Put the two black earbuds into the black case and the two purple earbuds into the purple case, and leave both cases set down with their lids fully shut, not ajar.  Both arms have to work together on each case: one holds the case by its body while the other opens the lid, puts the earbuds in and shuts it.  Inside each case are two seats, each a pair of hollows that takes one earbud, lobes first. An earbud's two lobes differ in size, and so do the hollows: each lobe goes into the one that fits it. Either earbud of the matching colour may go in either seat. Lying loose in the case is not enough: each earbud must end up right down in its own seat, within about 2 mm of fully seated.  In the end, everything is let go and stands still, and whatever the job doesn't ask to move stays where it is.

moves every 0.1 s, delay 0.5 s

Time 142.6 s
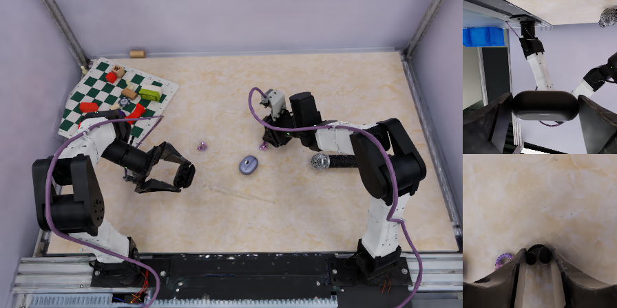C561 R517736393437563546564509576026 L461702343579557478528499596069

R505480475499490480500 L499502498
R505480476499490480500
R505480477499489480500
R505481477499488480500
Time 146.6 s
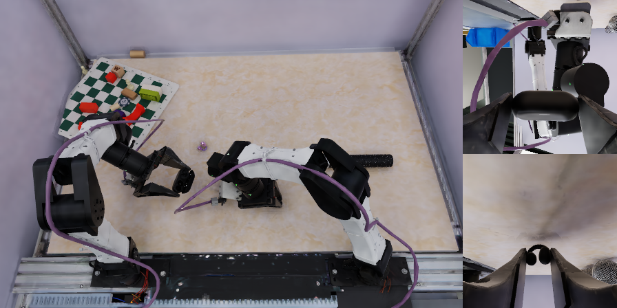C561 R523737339532595498504501600026 L461704340577559474530503595069

hold
R500499500500500500514
R500499500500500500512
R500500500500500500510
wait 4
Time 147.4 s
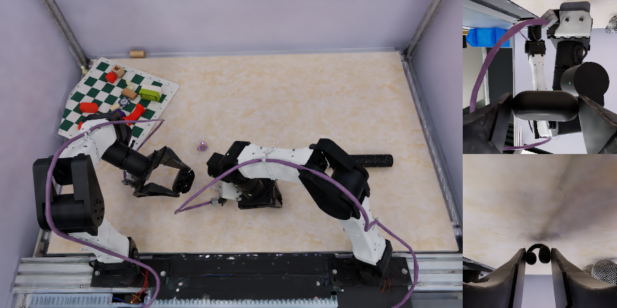C561 R523737339532595498504501600032 L461704340577559474530503595069

hold
R500484500500501501500
R500469500500501502500
R499468500498504509500
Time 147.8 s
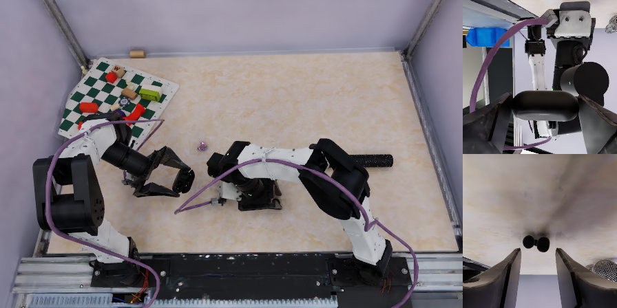C561 R523737339532595498504501600037 L461704340577559474530503595069

R499471499497506516500
R501478499497509523500
R501485498496510527500
R497493500497509530500
R491497500498508532500
R487497501499507533500
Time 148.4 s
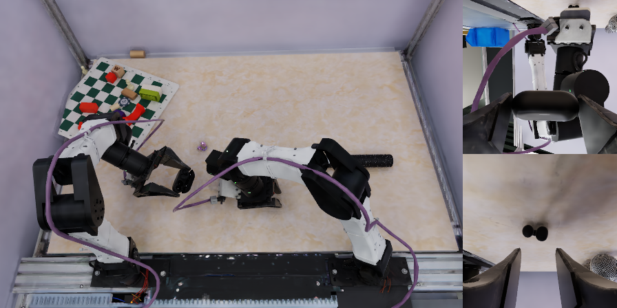C561 R523733339531595498504501600037 L461704340577558474530503595069

R484496502500505534500
R482495504502504535500
R482495505503504535500
R481493506505503536500
